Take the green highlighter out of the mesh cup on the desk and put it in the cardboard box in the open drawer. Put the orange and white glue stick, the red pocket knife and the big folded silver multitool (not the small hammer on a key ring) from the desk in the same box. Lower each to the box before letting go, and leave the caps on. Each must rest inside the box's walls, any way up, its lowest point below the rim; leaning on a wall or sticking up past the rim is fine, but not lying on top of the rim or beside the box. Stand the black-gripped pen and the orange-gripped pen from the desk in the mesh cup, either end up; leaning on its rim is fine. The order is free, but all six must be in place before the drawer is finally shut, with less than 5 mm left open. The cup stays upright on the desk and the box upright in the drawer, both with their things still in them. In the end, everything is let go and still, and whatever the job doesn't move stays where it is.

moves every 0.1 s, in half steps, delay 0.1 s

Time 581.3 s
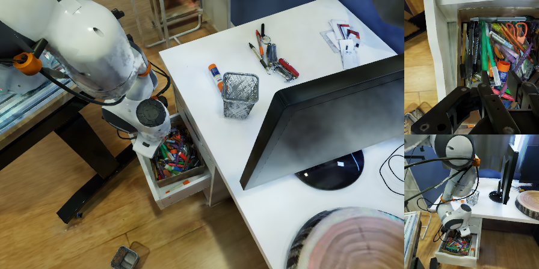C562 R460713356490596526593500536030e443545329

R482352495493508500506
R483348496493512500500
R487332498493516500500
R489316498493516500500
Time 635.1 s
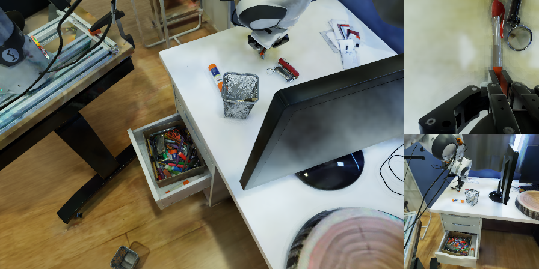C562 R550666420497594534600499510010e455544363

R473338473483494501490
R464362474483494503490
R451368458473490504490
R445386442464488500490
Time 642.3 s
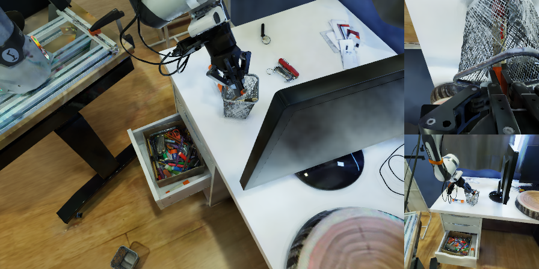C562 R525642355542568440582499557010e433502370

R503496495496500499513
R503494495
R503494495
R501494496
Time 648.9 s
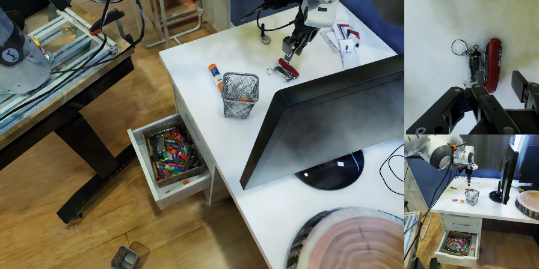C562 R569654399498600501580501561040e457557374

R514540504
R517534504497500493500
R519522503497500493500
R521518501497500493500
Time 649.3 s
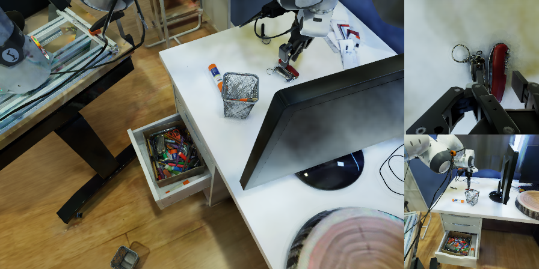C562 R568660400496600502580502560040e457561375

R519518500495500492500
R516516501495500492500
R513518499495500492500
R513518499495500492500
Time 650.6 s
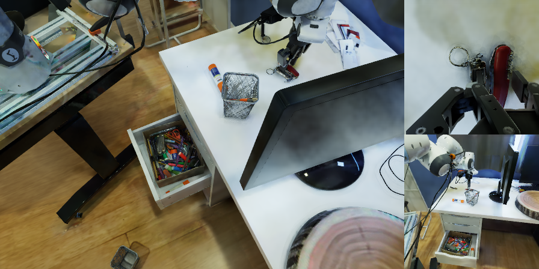C562 R569664399498600501580501560040e457565376

R506504502498500496461
R504506501499500497464
R500506500500500500473
R497508498500502500480
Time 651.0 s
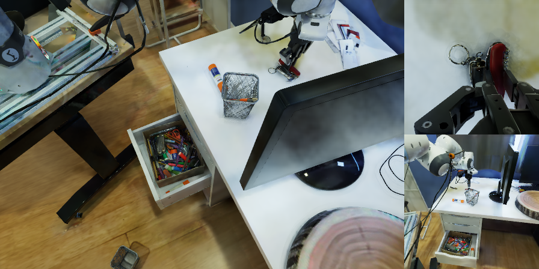C562 R570664400500600500579500561020e457565377

R497508498500500500480
R497508498500500500480
R497508498
R497508498
R497508498
R497506498
R497506498
R497506498
R497506498
R497506498
R497506498
R497506498
R497506498
R497506498
R497506498
R497506498
R497506498
R497506498
R497506498
R492478497
R488450497
R476406496
R467362495501502503490
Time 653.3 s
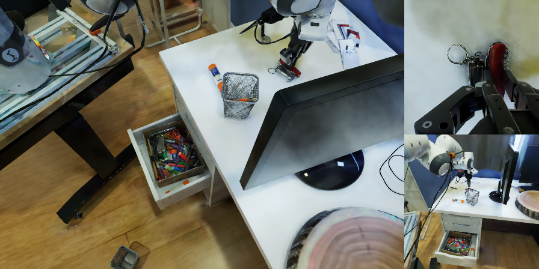C562 R571663400501600501579499561020e457563376

R437362497
R407382499501504506490
R379414500501504506490
R387442498500502507490
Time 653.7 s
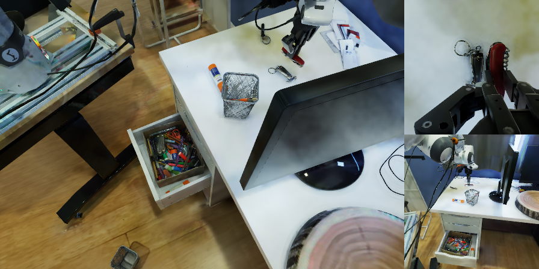C562 R568650400503600502580496559020e456547369

R377460498500502507490
R376466500
R371464504501502503490
R391460503
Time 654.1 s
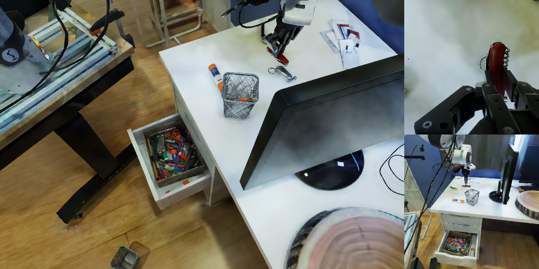C562 R557649399500600504581497558020e452535362

R390456500499502502490
R388456499500502500490
R381456499
R400458499
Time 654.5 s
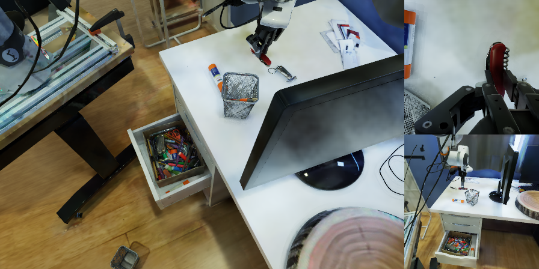C562 R542650399500600506582497557020e447524357

R398456495498502499490
R396456492
R387458491498504499490
R406458491
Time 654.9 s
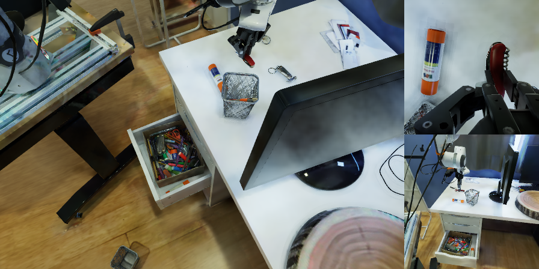C562 R530650398499600508583496555020e442516354

R404458485498502499490
R402458482
R395460477499502497490
R412462481
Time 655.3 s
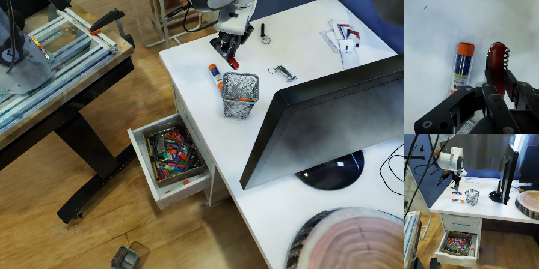C562 R517650396499600510584495553020e436510352

R411462475499502497490
R409462471
R402462467499500497490e425428513
R418462472e433436518
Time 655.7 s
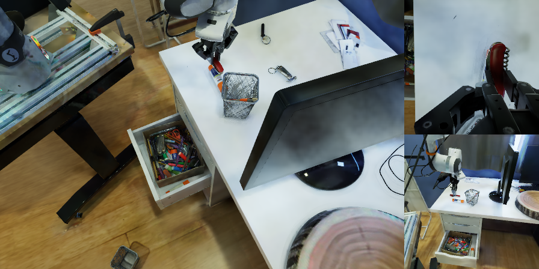C562 R506650392500599512586494550020e430504349

R416464467497496498490
R415464461497496498490
R410466455
R424468462495496497490
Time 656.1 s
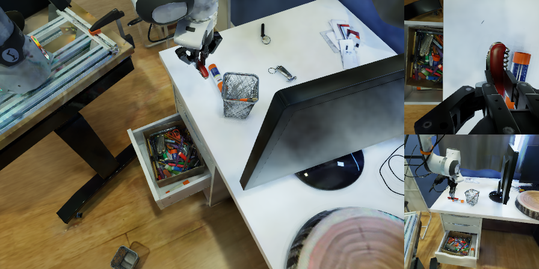C562 R495649387500599515588493548020e424499348

R423470457495496497490
R421470456497496498490
R416472450497494498490
R430472457495494497490
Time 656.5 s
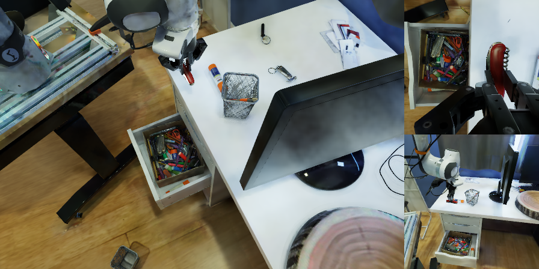C562 R485648380501599517589492545020e417495346

R428482453495494497490
R425488454495494497490
R419494449497494498490
R434494459497494498490
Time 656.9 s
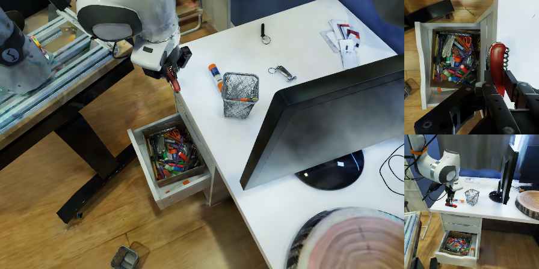C562 R475649373502598518589490544020e411492344

R436508458497494498490
R440522461497494498490
R435534457497494498490
R451528468497492498490
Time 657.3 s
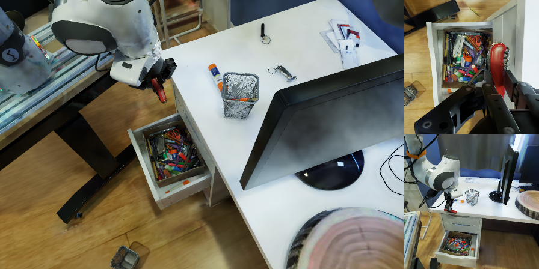C562 R466652366503598520591489541020e408492341

R462544482498492499490
R473558490499492497490
R474574492501492498490
R483562501503492499490
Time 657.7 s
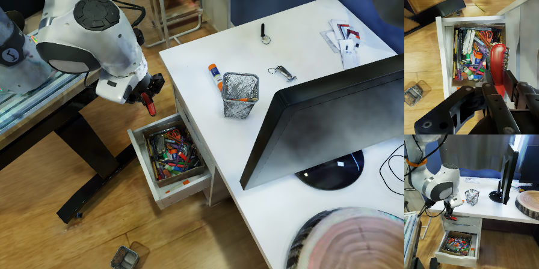C562 R458659360504598519592489539020e412496338

R494568506503492499490
R506576506504492498490
R511588505502492497490
R512574510504490498490
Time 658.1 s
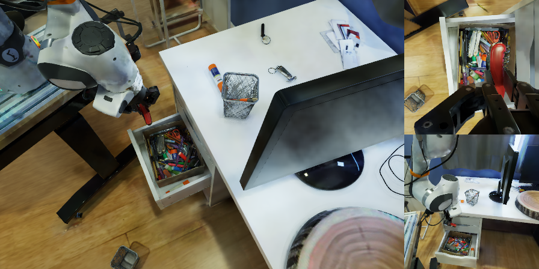C562 R455668359504598520592489536020e420503335

R514582512504490498490
R516586513504492498490
R518594512505492496490
R517578514504492498490
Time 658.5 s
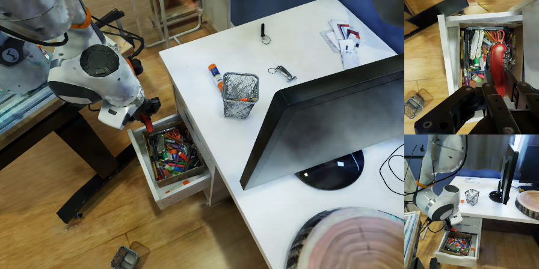C562 R454680358504598522593488535020e430514332

R519582515505492496490
R521586516505494496490
R522592514503494495490
R522576517502494497490
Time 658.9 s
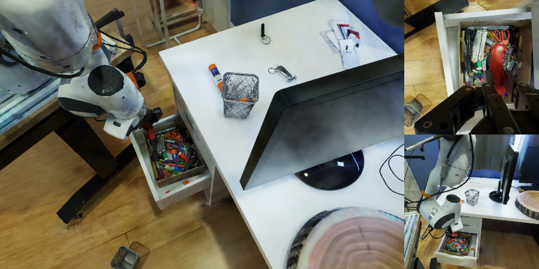C562 R454694358505597524593487534020e437529329

R527580520502494497490
R532584524502494497490
R538592522502494497490
R536574521502494497490
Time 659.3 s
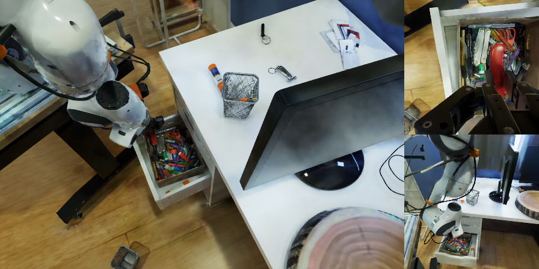C562 R454705358505597524594487533020e441542328

R543578526503494495490
R550578530503494495490
R557586533502494497490
R555568533502492497490
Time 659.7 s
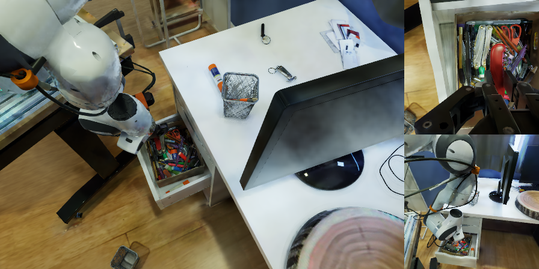C562 R456717359506597525594486532020e443554328

R556572539502492497490
R558568540504492498490
R556566539503494499490
R552562537503494499490
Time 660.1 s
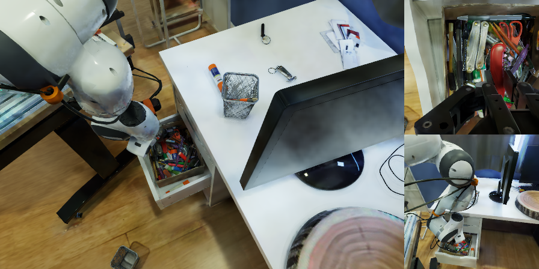C562 R461728361507597524593485533020e444564330

R546548532503494499490
R543538533503494502490
R540530531503494502490
R538524530503494502490
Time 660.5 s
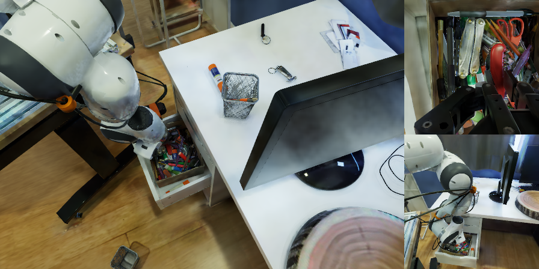C562 R464736362508597524593484533020e444572331

R536518528503494502490
R534516529503494502490
R534514529503494502490
R531514530503494502490
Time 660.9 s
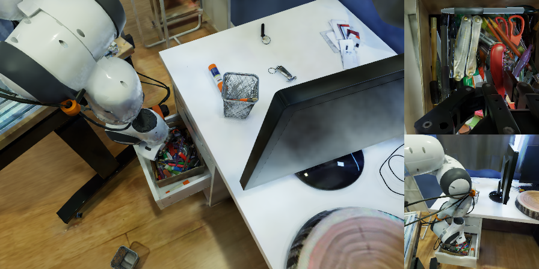C562 R466739363508597524593485533020e444576332

R531510530503494502490
R527506527503494502490
R526500526503494502490
R524496525503494502519
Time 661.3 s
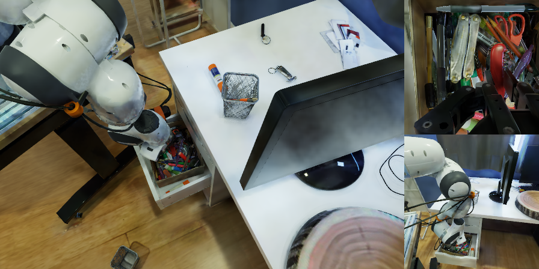C562 R467742363508597524593484533020e444578333

R524494525503494502519
R523492527503494502519
R523492527503494502511
R519492522503494502500
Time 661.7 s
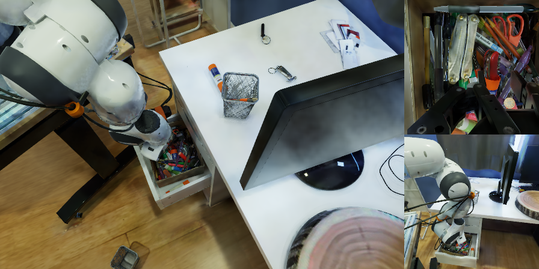C562 R468742364508597524593484533037e444578333

R513494513
R505494503
R499494497
R496494495
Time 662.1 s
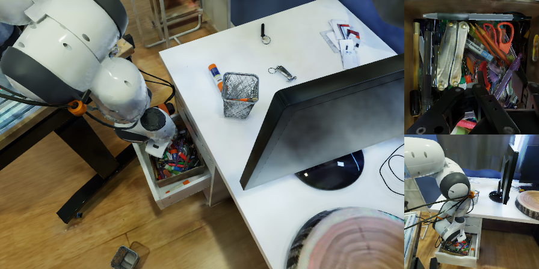C562 R470742367506596526592484535039e444578334

R496494495
R496494495
R495496497
R494496498
R494496498
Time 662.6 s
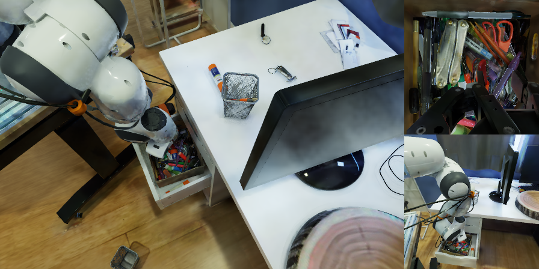C562 R471741367506596526592484535039e444578333

R494498498
R497498498
hold
hold
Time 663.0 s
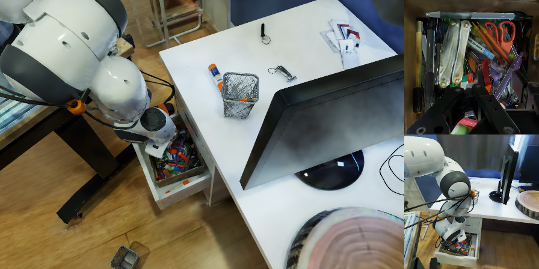C562 R470741367506596526592485535039e445577333

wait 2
R500468500
R498436499
R484396492
R468366484
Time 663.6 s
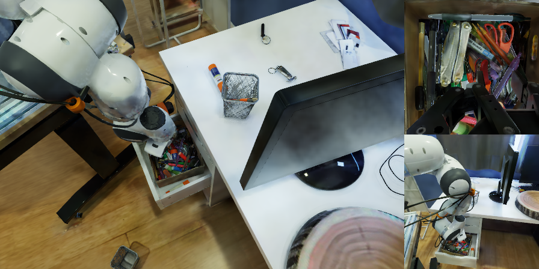C562 R470738367505596526592485536039e445573333

R449348476
R435340472
R435334475
R440330478498500499500
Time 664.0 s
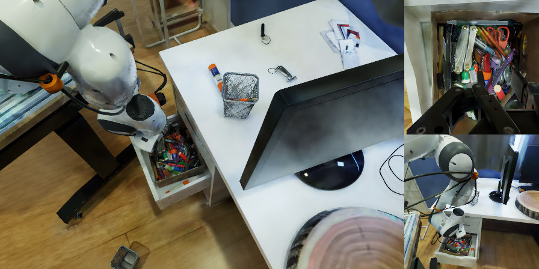C562 R464719363505597525593486535039e444555330

R455326485497500498509
R469324489494498498509
R483320496494498498507
R494320498493498500500e417310544
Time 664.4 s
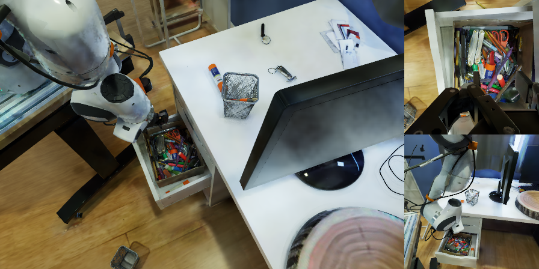C562 R457697360505597524593486535048e439533330

R497320501492500502500
R501318498491502503500
R508320498489502502500
R516322498486502503500
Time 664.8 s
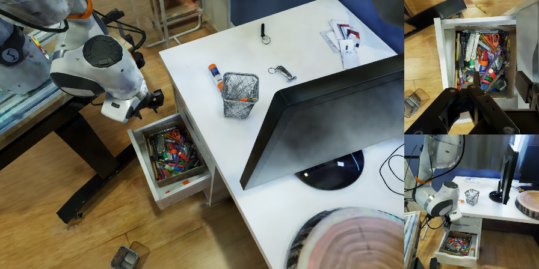C562 R456674362504598522592488537048e426509336

R540336505482502502500
R561352509479504503500
R578392515480504501500
R592426524481504500500
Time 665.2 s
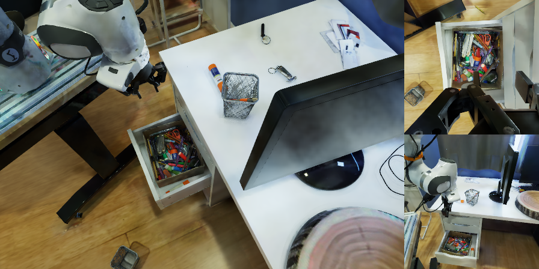C562 R461651365502599517592492538048e408491344

R603450532484504499500
R595466526491504496500
R605478533493504496508
R612488533495504497508
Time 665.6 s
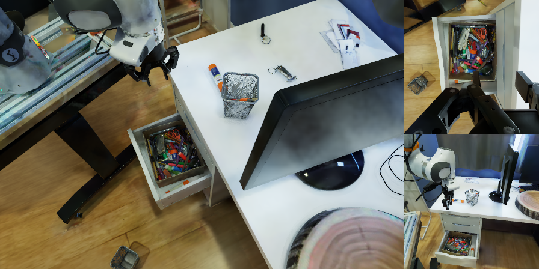C562 R468645369500600510592496539049e406487353

R622496539495504497506
R607500537
R611508542497502498500
R614514541
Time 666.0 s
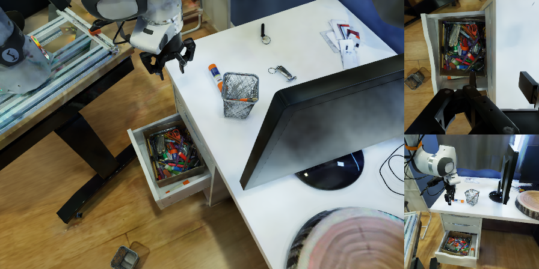C562 R478644373500600506592498538056e411488355

R625516546497502498500
R608514539
R609516542497502498500
R606518538
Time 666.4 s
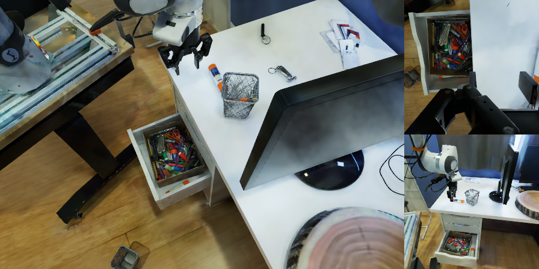C562 R488645378499600504592499539056e417492355

R606518538
R600518537497504498500
R587516528
R577516524
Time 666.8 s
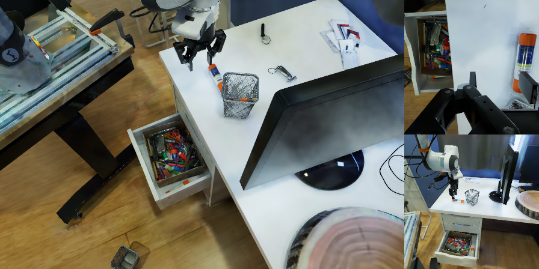C562 R498646383499600502592500539056e423496356

R571514520
R567512518498502496500
R564510515
R559510515496502495500
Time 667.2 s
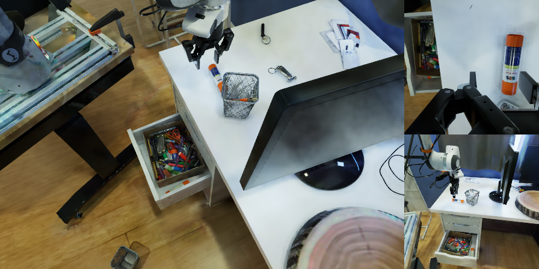C562 R503647385498600502592501539056e427499356

R558510514496502495500
R557510516496502495500
R553510513
R550508511
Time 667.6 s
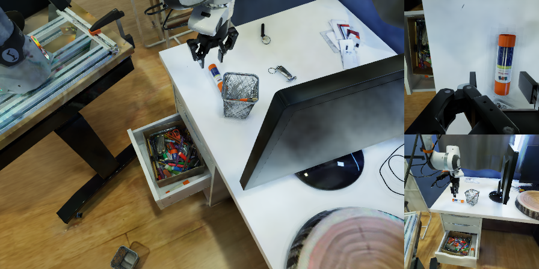C562 R505648387498600501592501539056e429500357

R544508510
R539508506
R537508505
R537506505
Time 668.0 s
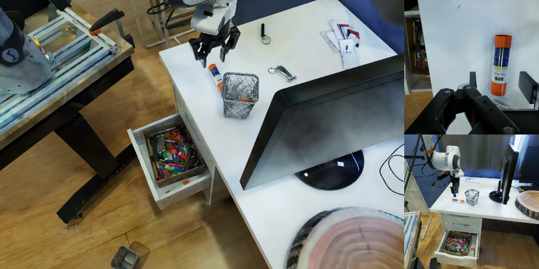C562 R507648387498600501592501539056e430501357

R537506505
R534506506
R524506504
R513504502
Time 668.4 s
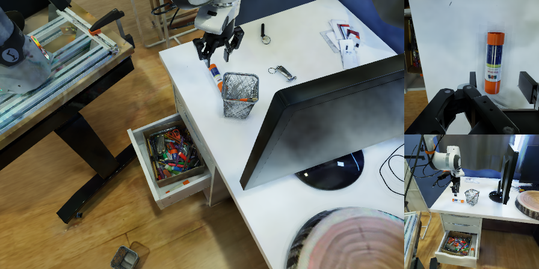C562 R510648388500600500592500538056e431502357

R504502501
hold
R498496499
R496496499
